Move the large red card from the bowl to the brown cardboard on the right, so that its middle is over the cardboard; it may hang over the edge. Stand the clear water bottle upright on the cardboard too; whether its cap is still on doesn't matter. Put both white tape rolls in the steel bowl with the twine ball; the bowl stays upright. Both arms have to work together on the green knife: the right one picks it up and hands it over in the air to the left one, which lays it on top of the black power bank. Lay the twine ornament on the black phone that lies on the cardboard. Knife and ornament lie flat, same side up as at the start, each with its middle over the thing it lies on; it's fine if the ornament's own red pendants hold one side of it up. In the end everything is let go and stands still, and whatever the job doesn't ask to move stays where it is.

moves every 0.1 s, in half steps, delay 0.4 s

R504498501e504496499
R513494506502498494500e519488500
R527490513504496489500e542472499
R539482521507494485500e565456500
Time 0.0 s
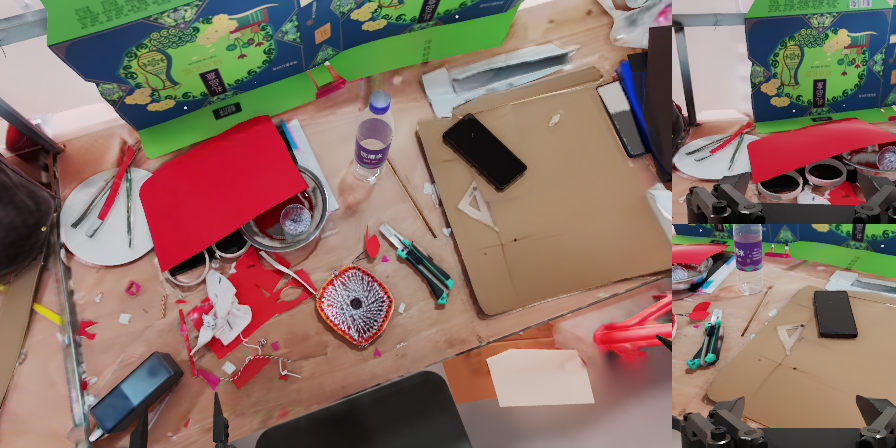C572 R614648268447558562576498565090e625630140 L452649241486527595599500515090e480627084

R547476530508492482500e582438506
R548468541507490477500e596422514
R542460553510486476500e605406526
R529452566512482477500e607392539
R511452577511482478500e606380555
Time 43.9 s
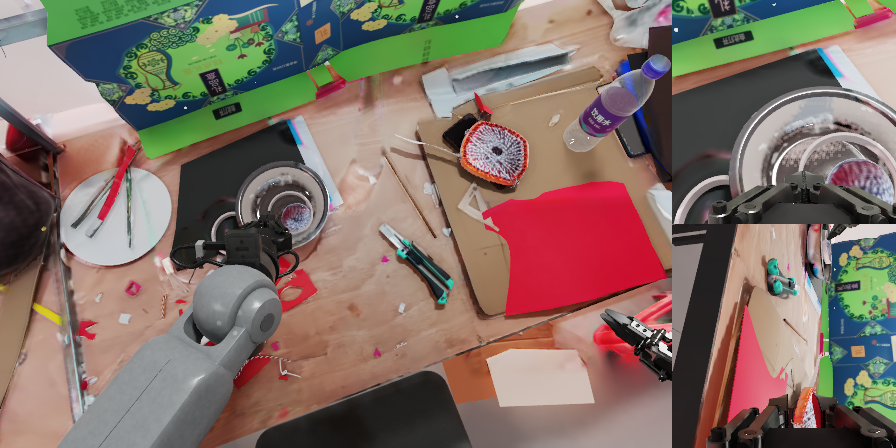C572 R605672269432528567482404521021e667560203 L473682316499572570600500501003e427606192

hold
L504504499
L504502499
hold
hold
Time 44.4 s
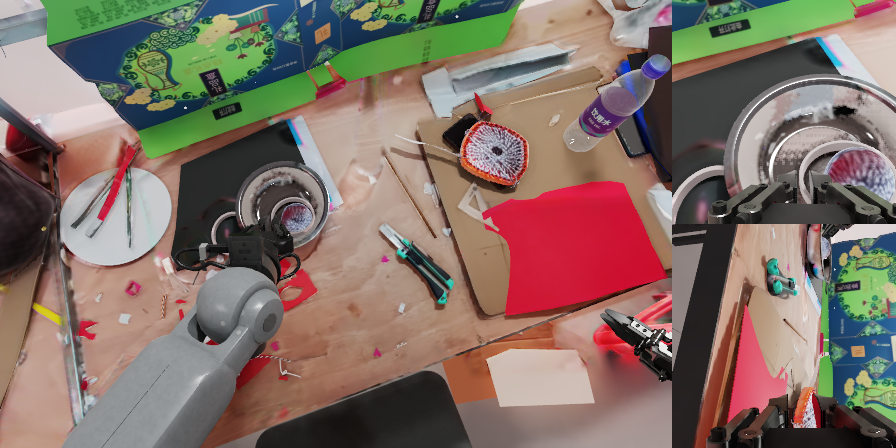C572 R605672269432528567482404521021e667560203 L473685315500572569600500501012e428606192

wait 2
L500484500
L500466500
L480440491
L458428480
L421456458502500501507e431456446
L403484441503502499507e427458428
L395506434500500500508
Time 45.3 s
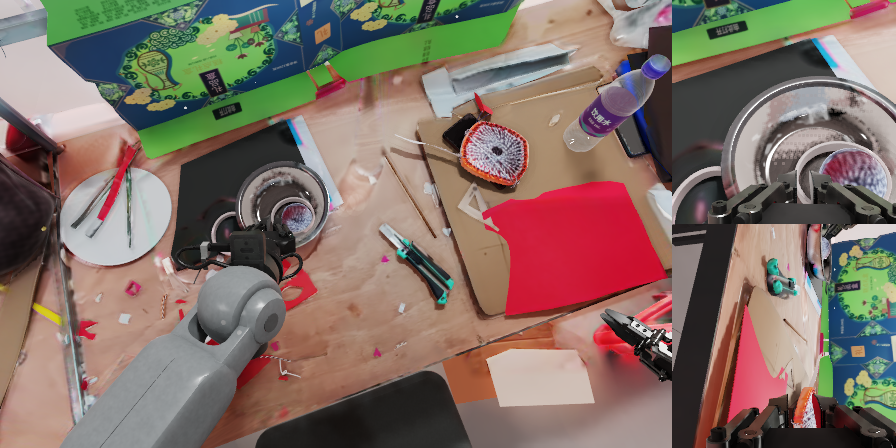C572 R605672269432528567482404521021e667560203 L473682314500573568600500500012e426604191

L410506441500500500505
L442504458
L455506469
L483502486
L494502494
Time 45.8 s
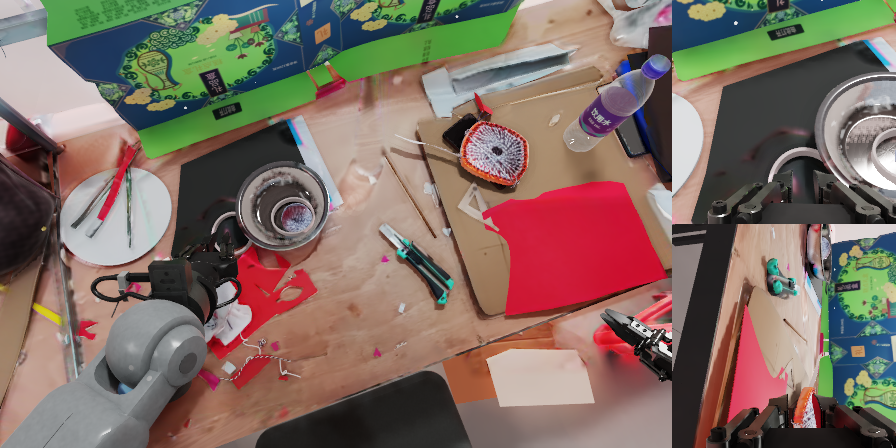C572 R605672269432528567482404521021e667560203 L452675303500572569600500501020e412596178

hold
hold
hold
hold
hold
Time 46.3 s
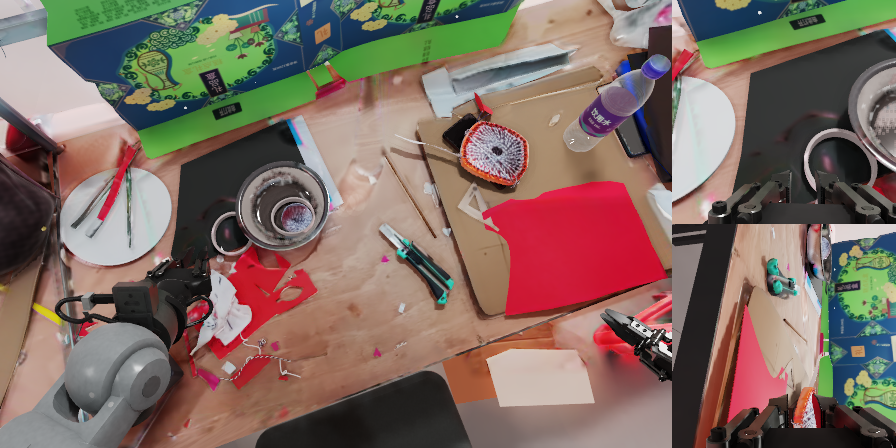C572 R605672269432528567482404521021e667560203 L445676298500572569600500500021e408594171

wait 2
L499510510
L500518521
L500536540
L499548554
L495552549
L490550537
L491542522
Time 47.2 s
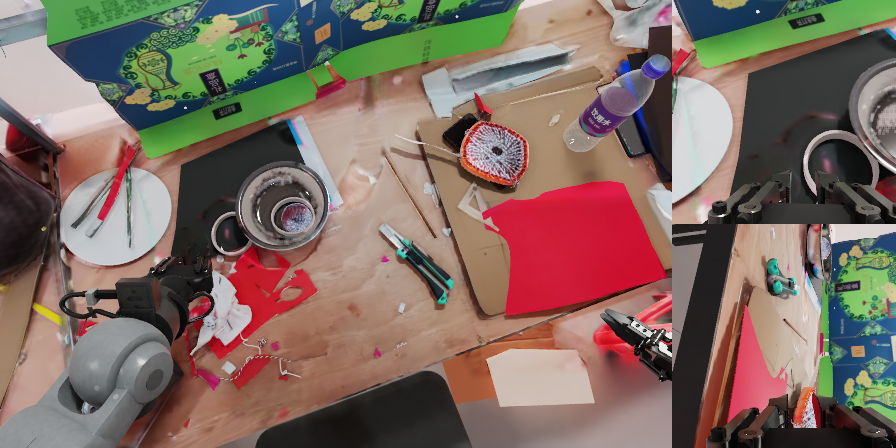C572 R605672269432528567482404521021e667560203 L445678300500572569600500500021e410595174

L494536513
L496520507499498502478
L499508504499498502478
L501500503502500501486
hold
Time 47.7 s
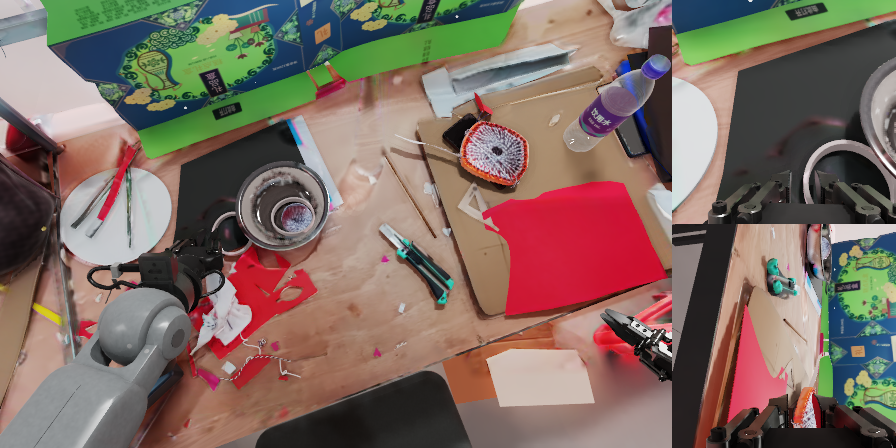C572 R605672269432528567482404521021e667560203 L445689310500572569600500500021e416600182

Le499492504
Le498492506
L487498494
L475494488
L461482483
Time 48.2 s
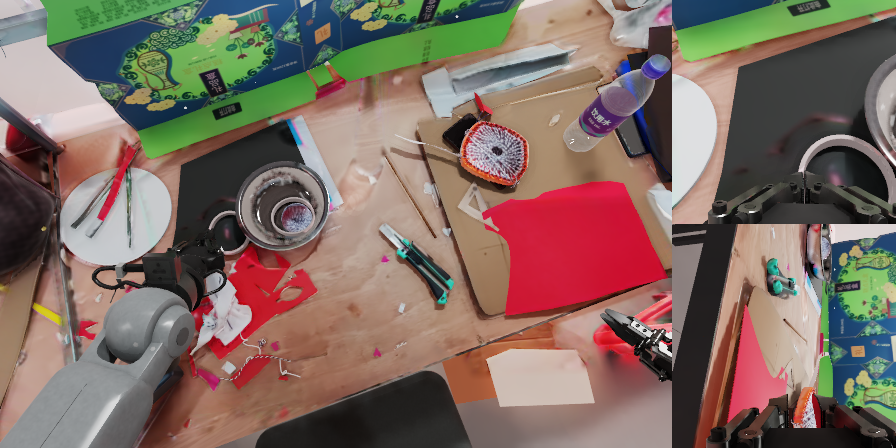C572 R605672269432528567482404521021e667560203 L444691310500572570600500500003e417600183

L461470485
L478442495
L496422501
L506424508
L504442508
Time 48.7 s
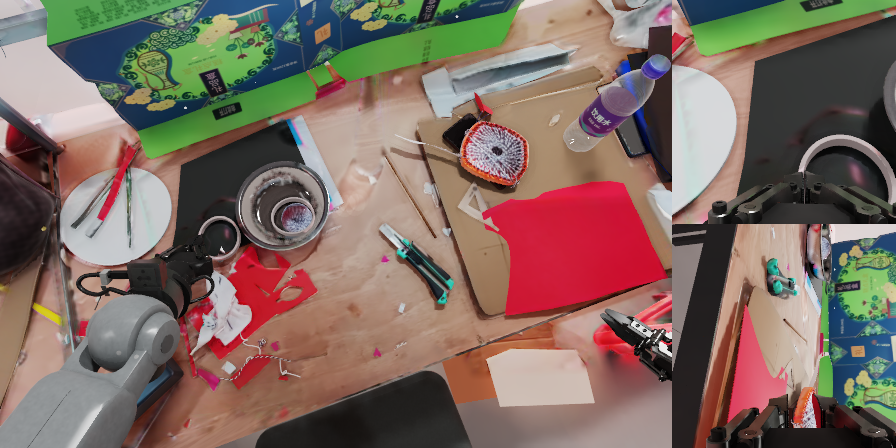C572 R605672269432528567482404521021e667560203 L439690307499572569600500500003e414598181

L501472503
L499486504
L499494504
L497494503
L497494503
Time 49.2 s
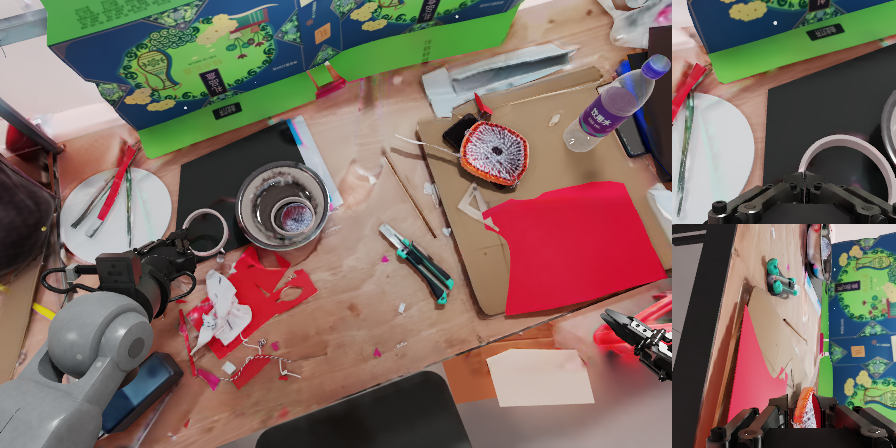C572 R605672269432528567482404521021e667560203 L438676306500572569600500500003e410592177

L499494504
hold
hold
hold
hold
R491498501493506502500 L514500502
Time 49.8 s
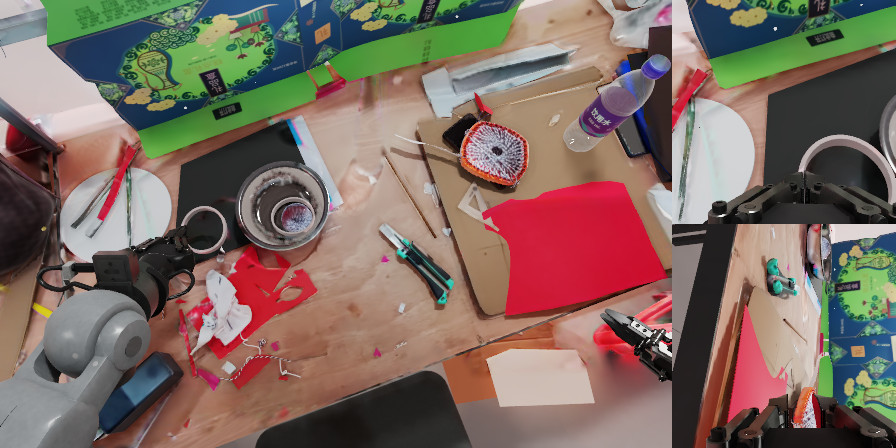C572 R605672269432528567482404521021e667560203 L438675307500572569600500500003e410592177

R485496501485512506500 L531498508
R471486505477522513500 L568496516
R464484507467528517500 L592496521
R452478505462532521500 L615496527
R451474507462534521500 L624496527e548516560
R448474506461534523500 L624496527e552514561
R449474507462534521500 L612498526498502499497
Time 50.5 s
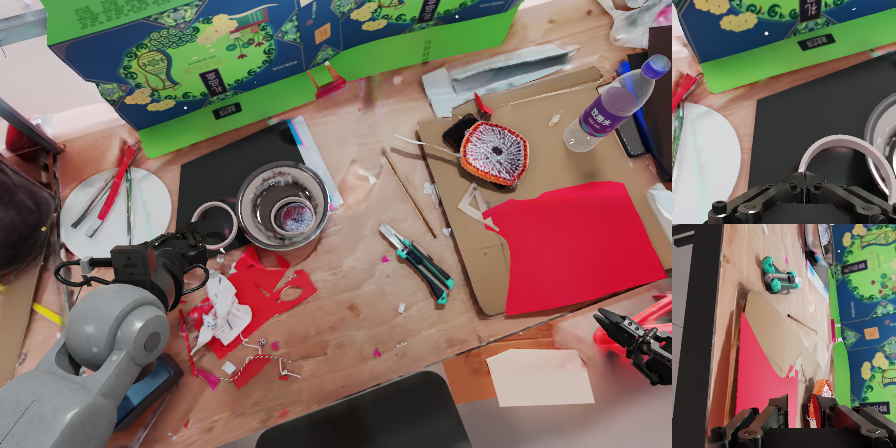C572 R601672269438534570490407536021e668558198 L444674309498572570600501501003e412593181

R447476508462534521500 L568524518
R444476509462534521500 L531548508
R438480509462532521500 L501558498
R434482510462532521500 L504552495
R427490512460530521510 L504526499500500500514
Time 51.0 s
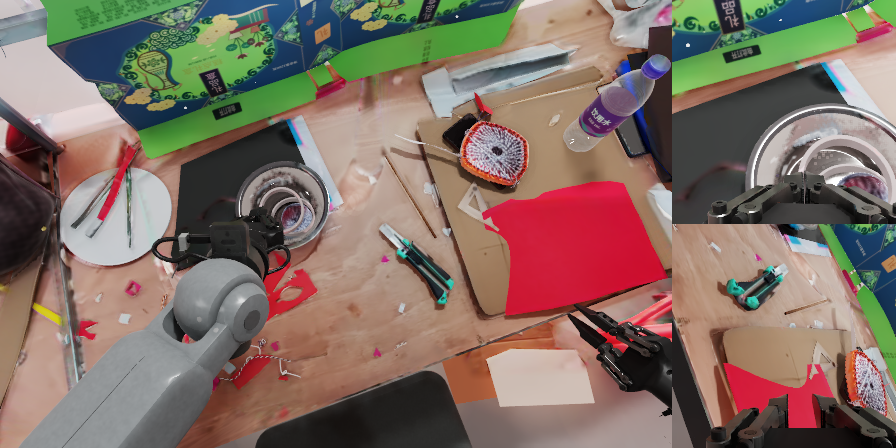C572 R590669270453552571521428566021e670553188 L472674316500572569600500500003e423597193

R418492513460530519510 L505514497500500500510
R408504518461528517519 L504504499500500500508
R395514520458526518514 L505504497e499488508
R400520524464520514520 L505504497e499486508
R407522529472516510514
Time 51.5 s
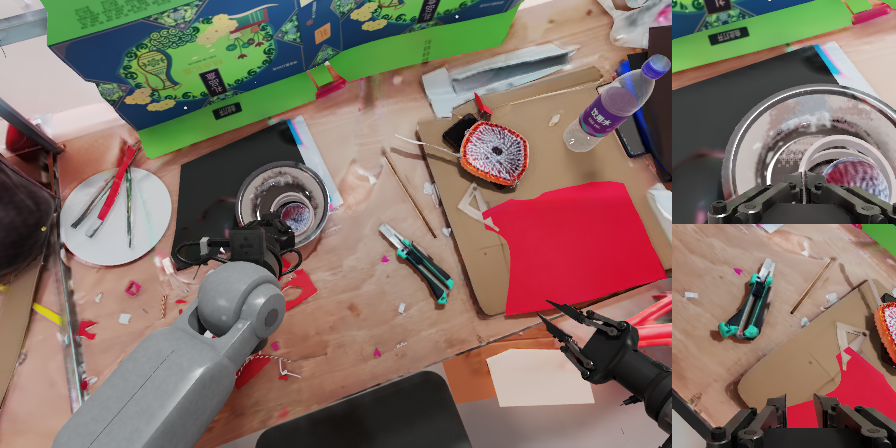C572 R578668271465571561555463575026e669557192 L473683316499572569600500501008e427601196

R431520520479510508513
R449514515485506506507
R476508509493504502500
R489502507
R497500503
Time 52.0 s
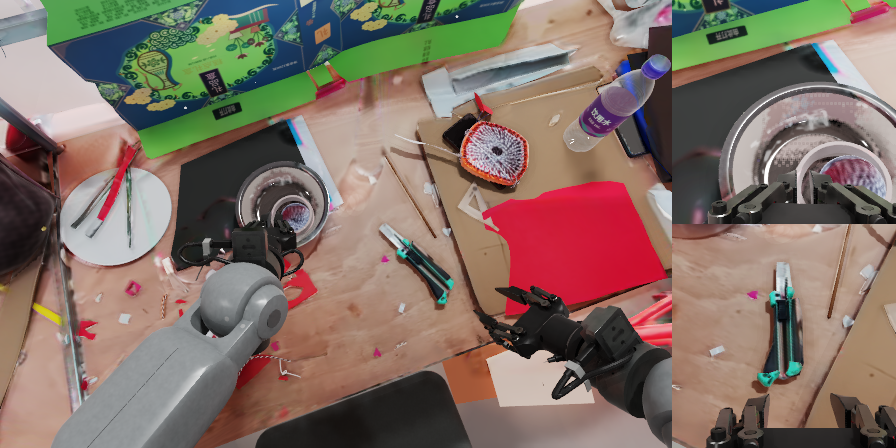C572 R558673275468585542574495567052e661565217 L474683316499572569600500501012e427600196

hold
hold
hold
hold
hold
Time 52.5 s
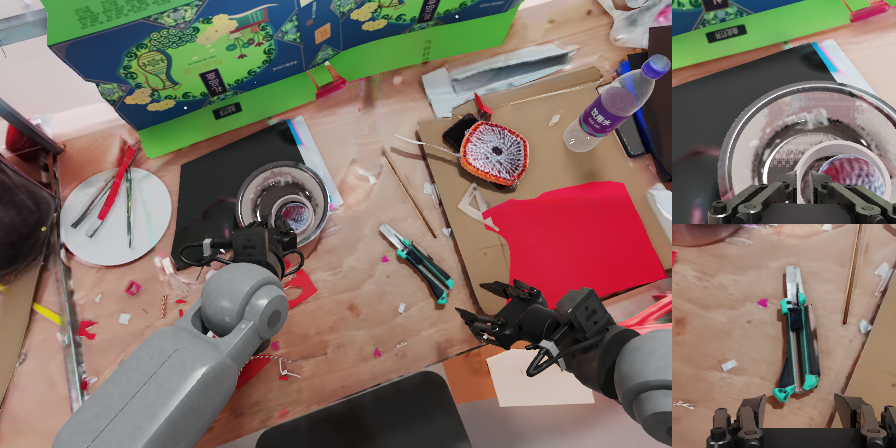C572 R553675276467586539576499565057e657567224 L474684316499572569600500501012e427599197

hold
R490510511 L500486500
R480522523 L500472500
R467544538 L499446502
R455560548 L497428503
R455566542 L499416504
R460566533 L501418503
R475558517 L501436503
R487550506 L501454503e486464504
R497530497496498499463 L498478499e491472503
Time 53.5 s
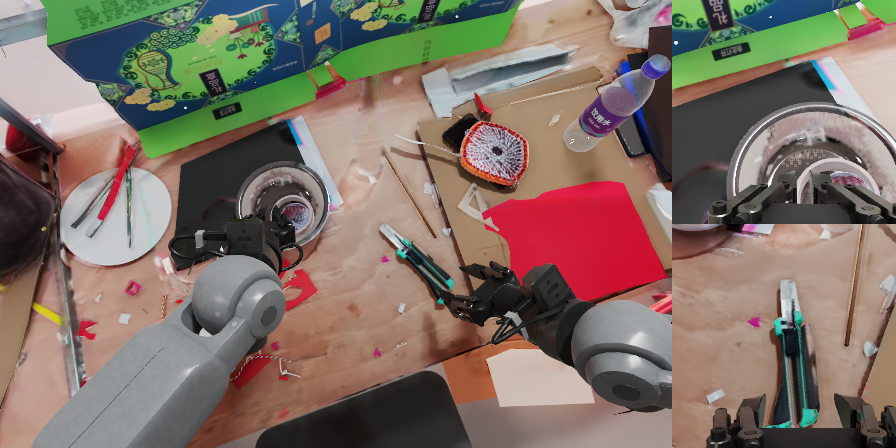C572 R546683286467586540576499565057e649570234 L474673316499573569600501501012e425595197

R500516494496498499463 L494492500
R502506494498500499472 L494502498
R502504494499500497476 L496504499
R504506495499500497476 L496502499
R502506494498500499476 L496502499
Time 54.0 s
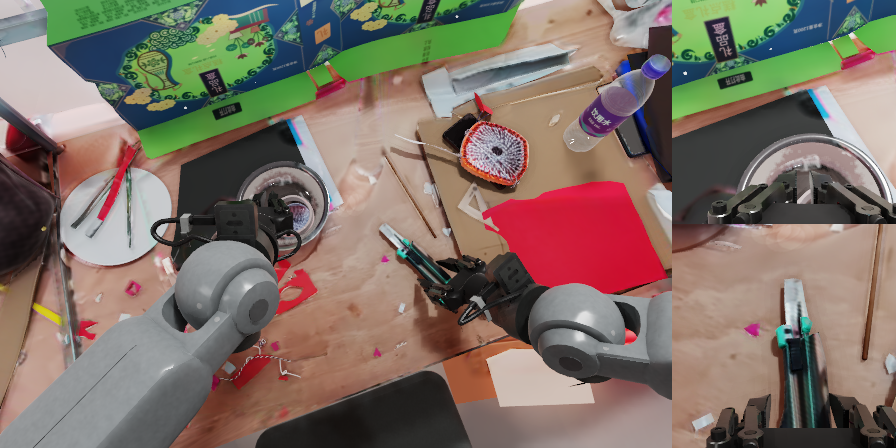C572 R541692291467586539576499565047e641575241 L475661317499572569600500501012e422589197

R502486494 L500500487501508498500
R504468495 L503496478501518498500
R493432496502492501490 L503490459501532498509
R482404503504486501490 L511482447503542497509
R455412496503468503490 L509482434505550497515e446440447
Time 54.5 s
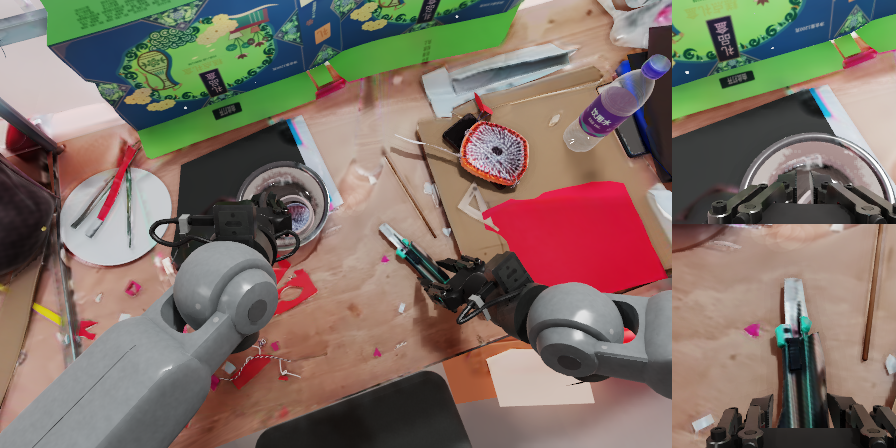C572 R541692290467586538576499565045e641574241 L475661316500572569600500500012e421588196

R434432489503452503490 L513482427505554497510e452436449
R430454483502444501490e472458529 L508478425504556499514
R427462485502444501490e458454539 L510480425504556499509
R428464487504444499490 L509480427505554497514
R427464487504444499490 L509482427503554497510
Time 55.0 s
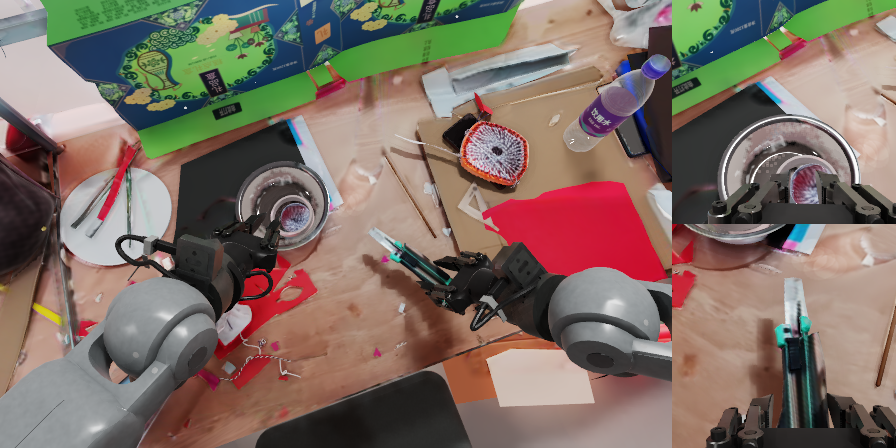C572 R536678286461587531563500578045e644569239 L477658304527570567594497465025e411580186

R428468483504442499490 L506482428503554497514
R425468484504442501490e419446549 L503480432505554497510
R429470485502448501490e414444546 L501482437504550499513
R438472490505450497490 L502484442504546499508
R450478492504462499490 L503488459504534499508e499504497
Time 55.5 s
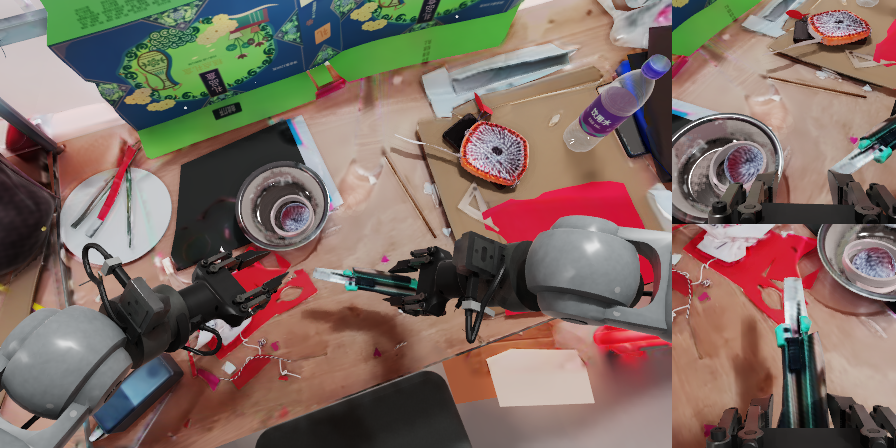C572 R519670278450587508516501599045e634560247 L482653284559566547564497423044e404570176

R463484497502476501490 L500494473503522499500e501510498
R481492500502488501490 L502494488501510498500
R492496504
R497498501
hold
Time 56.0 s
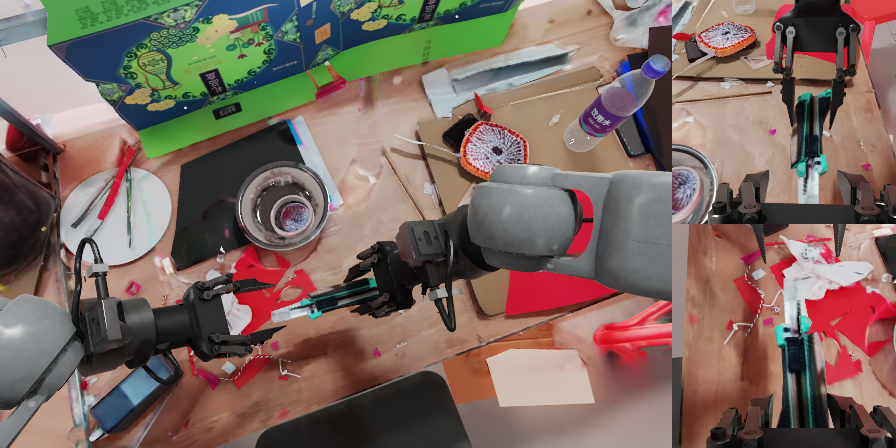C572 R505664273451586488475500597045e618551256 L483649268574564522529500404059e403567175

R497496501
R497496501
hold
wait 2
L511508504
L521516507
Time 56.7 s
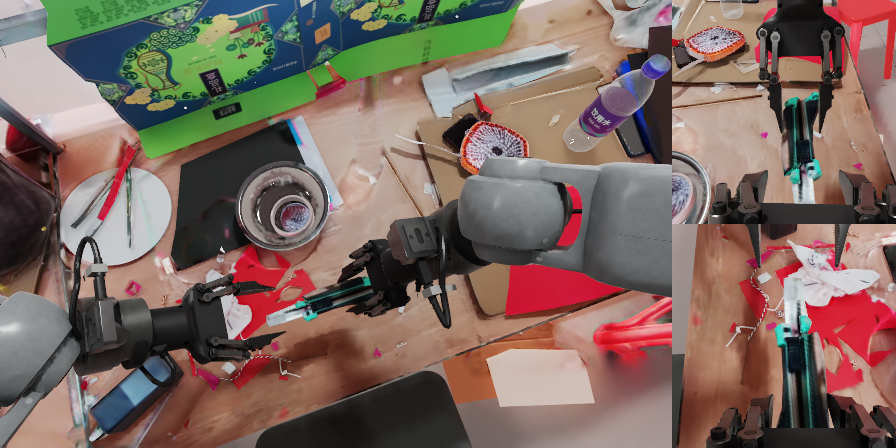C572 R504663273451586487472499596045e616551257 L483649267575563520526500404061e403568175

L541534511
L550544514
L553548513
L547544511
L535536509
L528530505e512526514
L514518502500500500460e505520504
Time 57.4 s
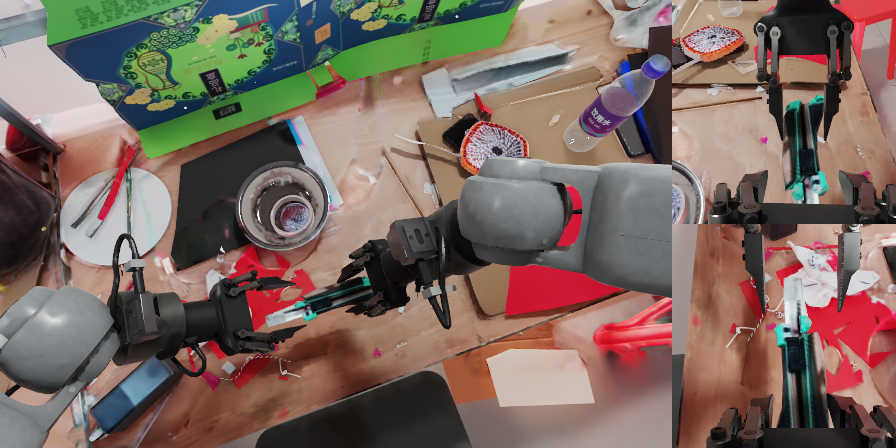C572 R504663273451586487472499596045e616551257 L491655270575563521526500404061e406571180

L508506501501500498460
L503500503502500501468
L501500503502500501483
L501500503502500501483
L502500501500500500483
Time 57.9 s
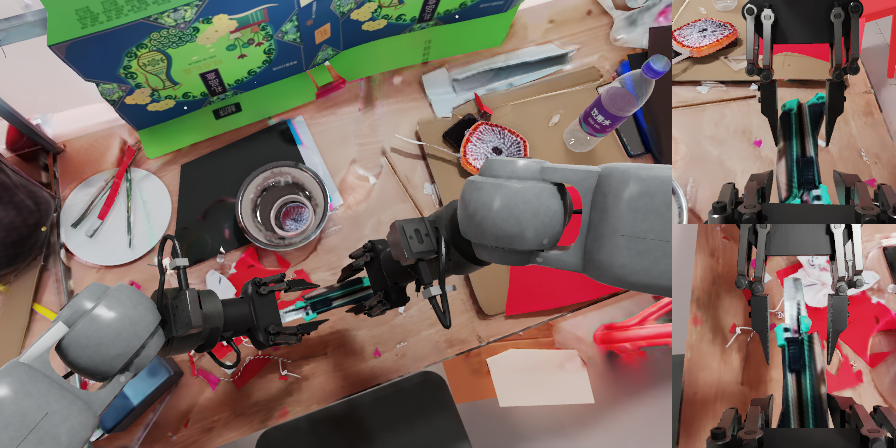C572 R504663273451586487472499596045e616551257 L497662272575563520526500403045e409576185

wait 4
R498500499500500500524
R498500499500500500524
R500502500500500500521
R500502500500500500507
hold
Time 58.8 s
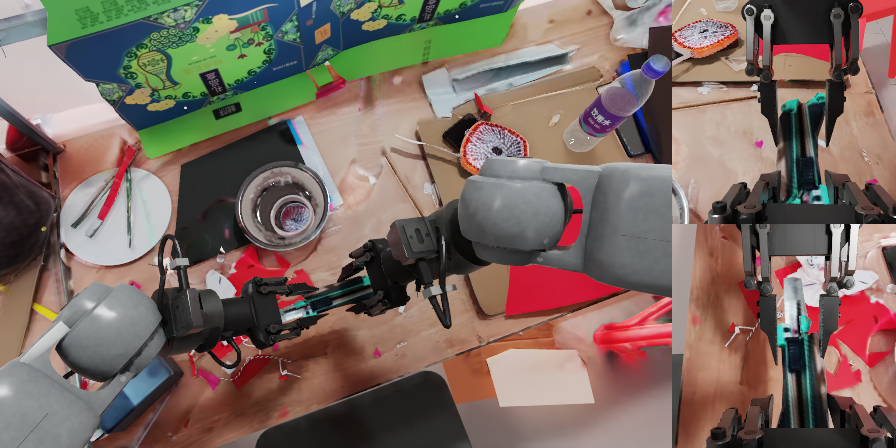C572 R504663273451586487472499596046e616551257 L498662272575563520526500403038e409576185

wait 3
R510486503
R517470506
R539444510502504501500
R557428512501508503500
R589440497501524511500 L483500493500496500490
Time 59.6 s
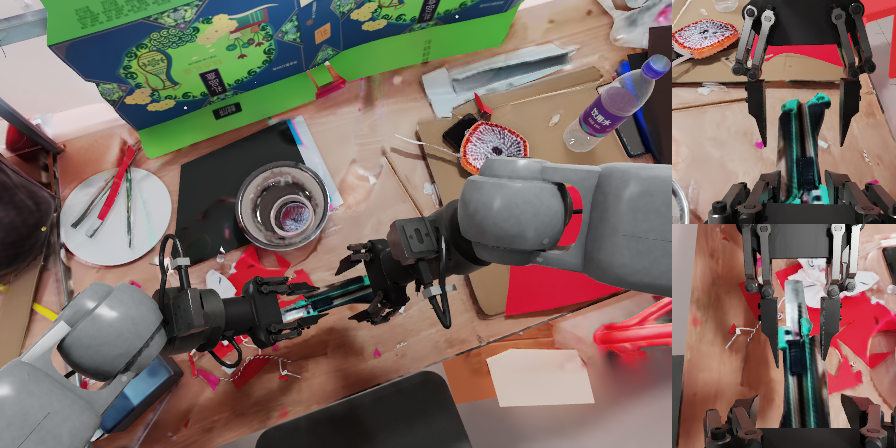C572 R504663273451586486472499596068e617550256 L498662272575563520526500403038e409576185

R614462485501538517500 L467502485500494500490
R632484463496546520500 L437506473500488500490
R630488462497548522500 L421508464502484501490
R610490466498542520500 L398510450500480500490
R593490471498538518500 L391512441501480498490
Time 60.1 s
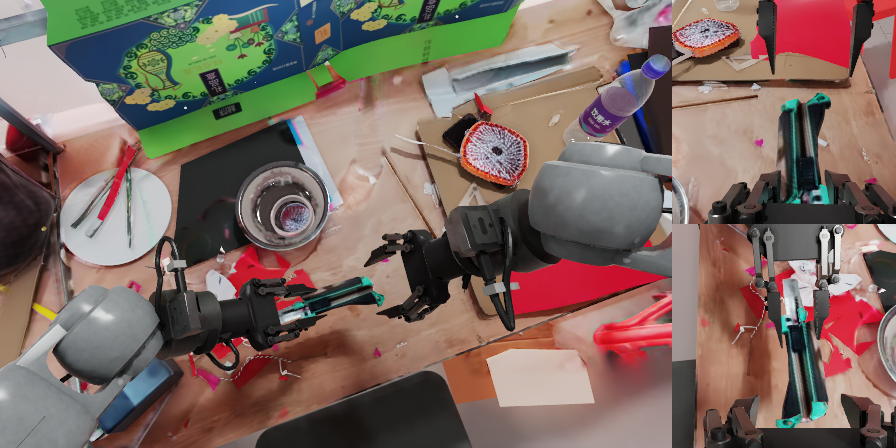C572 R516651272446584492481497598068e633548245 L496662271574563521527500404038e408576182

R564492483499528515500 L383512441500478500490e472504386
R546494488499520510500 L383514441500478500490e479506388
R525496495498510506500 L386508444501478498490
R509498499 L383508445500478500490
L381508445500478500490
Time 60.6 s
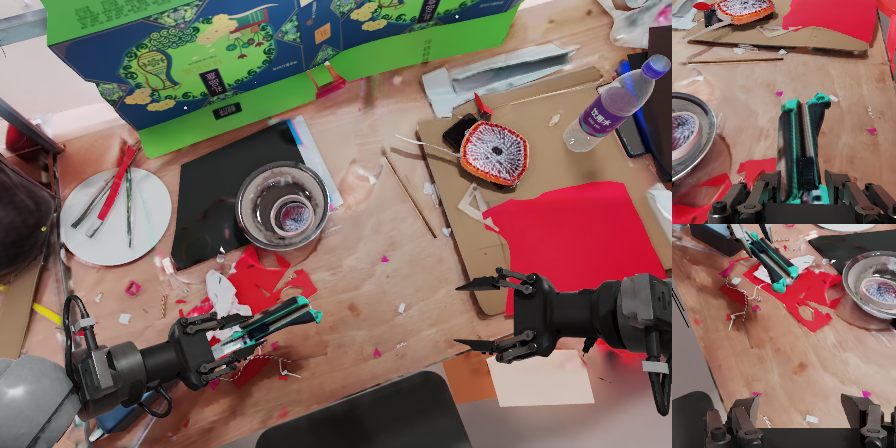C572 R542649265435575511515499599068e664562210 L471664261570563533543501410038e400573162

L379510444500476500490
L380518442500476500490
L386518444500478500490
L422540462498486499490
L456558479499492502490e501522503
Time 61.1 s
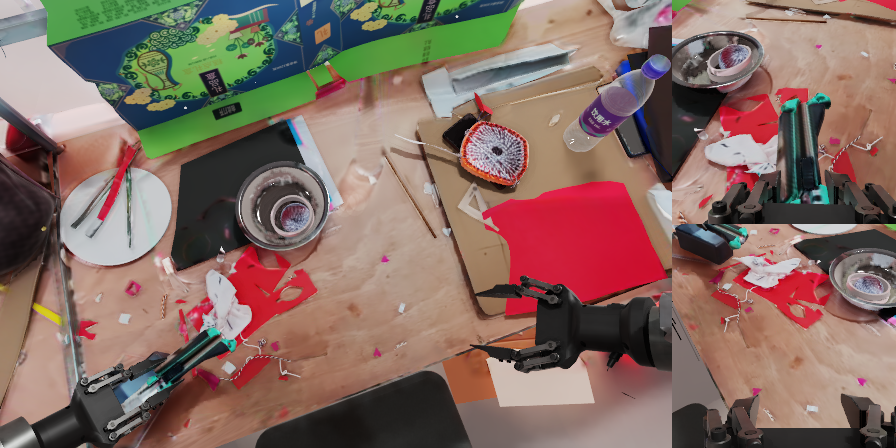C572 R546648264433573514521500598068e668567199 L441666247562563547560501420038e397572138

L488556492e502528513
L496538499
L498516506500500500525
L501506504500500500525
L501502503500500500520
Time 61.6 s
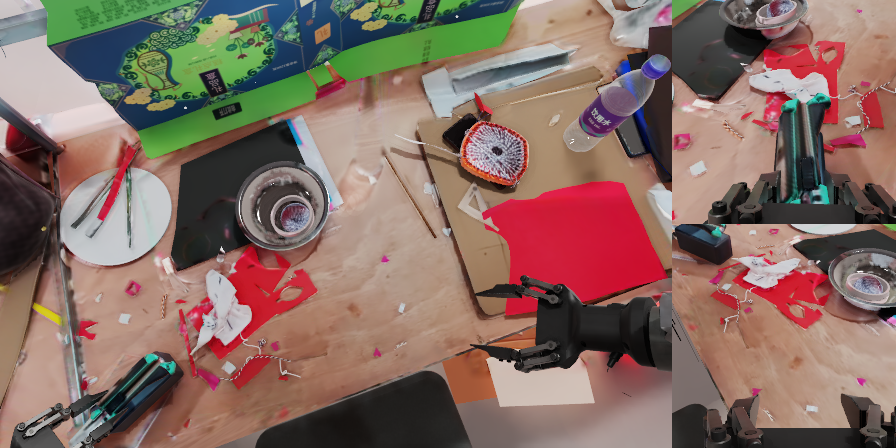C572 R546648264433573514521500598068e668567199 L421675237555563554570500428038e397571130

L502500501500500500506
hold
hold
hold
hold
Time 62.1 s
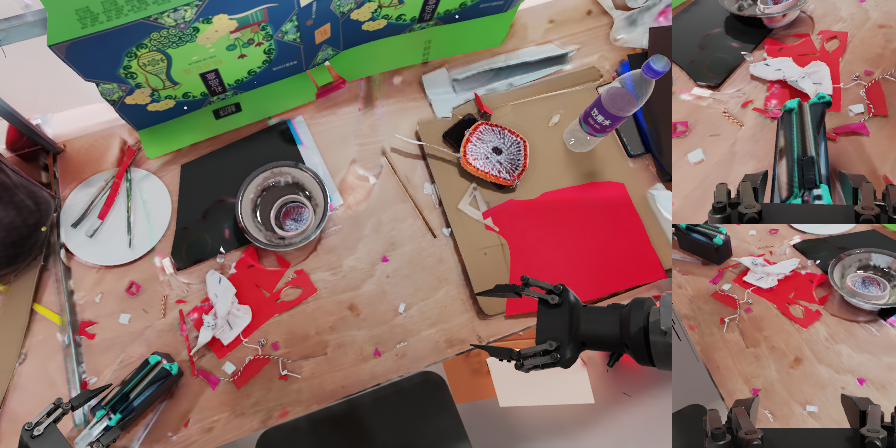C572 R546648264433573514521500598068e668567199 L421678237555563554570500429061e397573131

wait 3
L500486500
L500470500
L495438503503502499500
L492418504
L463408511503510499500
L439408514505518497500
L417426522506516500500
L419446518504514499500
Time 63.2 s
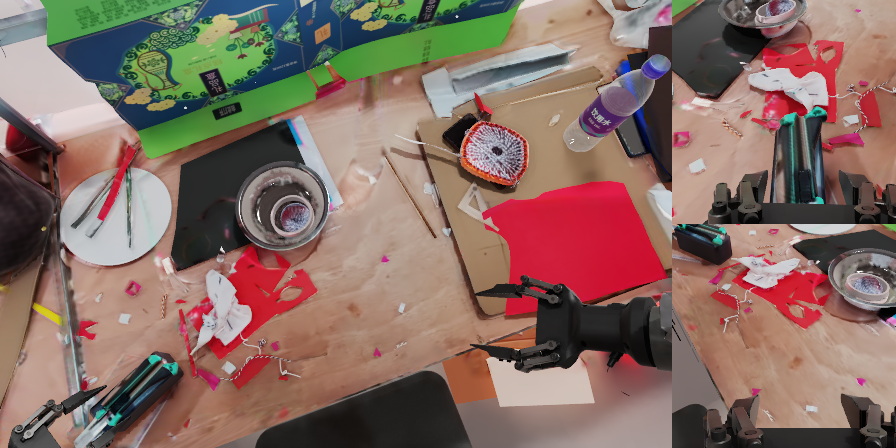C572 R546648264433573514521500598068e668567199 L421671237556563554570500428061e397572129

L441464514503512499500
L452472512503508499500
L475486507
L488494505
Le502506494
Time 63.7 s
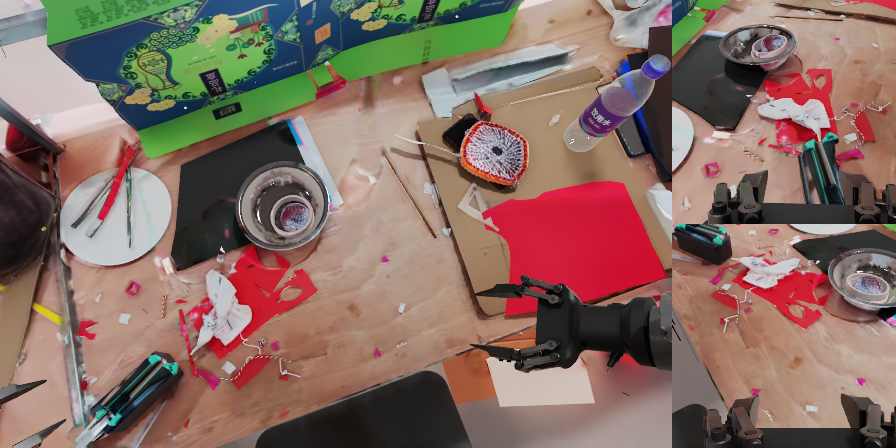C572 R546648264433573514521500598068e668567199 L408653239565561546558500419061e397570132

hold
hold
hold
hold
hold
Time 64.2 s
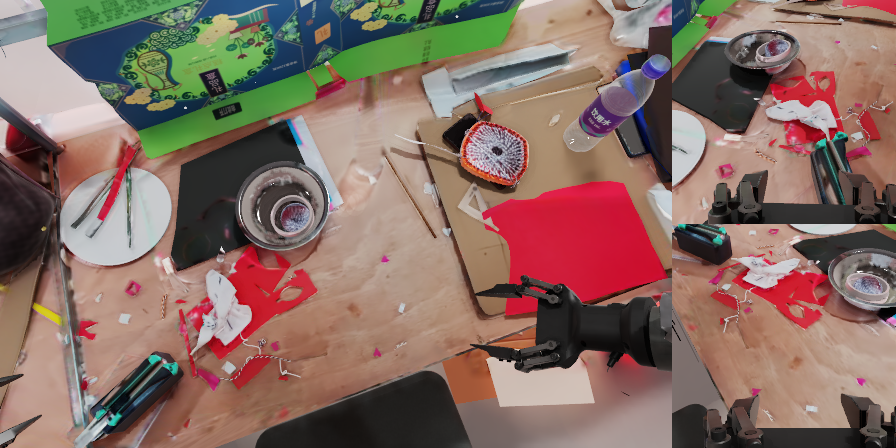C572 R546648264433573514521500598068e668567199 L403651240566560545556501417061e397572136

hold
hold
hold
hold
hold
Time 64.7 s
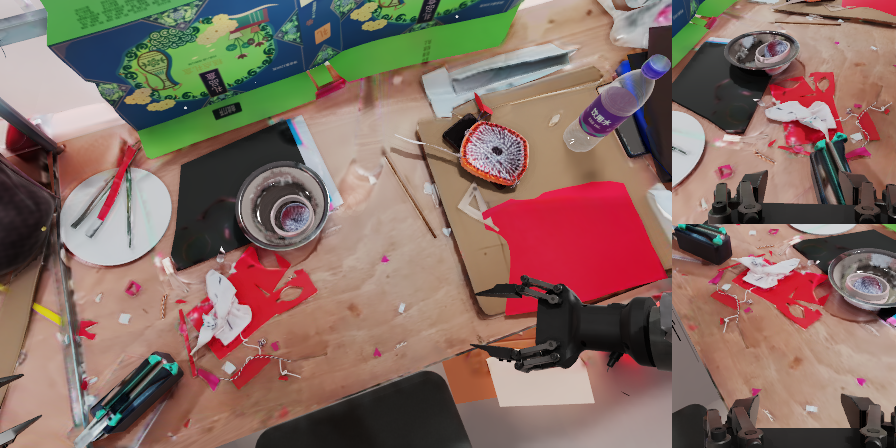C572 R546648264433573514521500598068e668567199 L403651240566560545556500417061e397572136

hold
hold
hold
hold
hold
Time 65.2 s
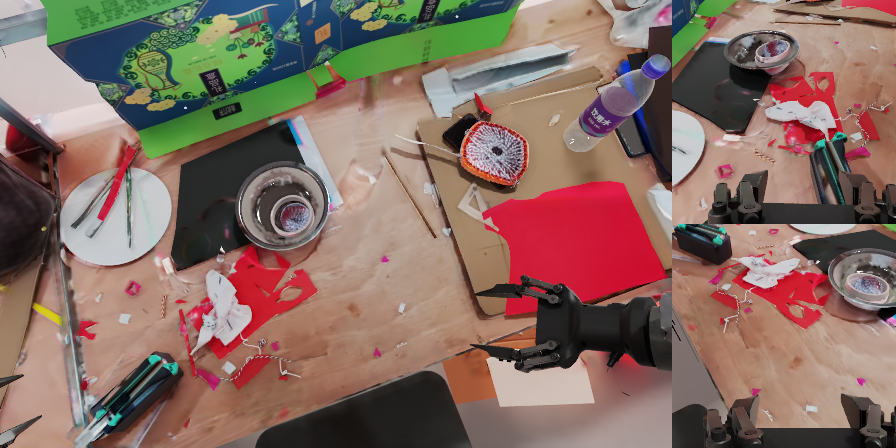C572 R546648264433573514521500598068e668567199 L403651240566560545556500417061e397572136

done
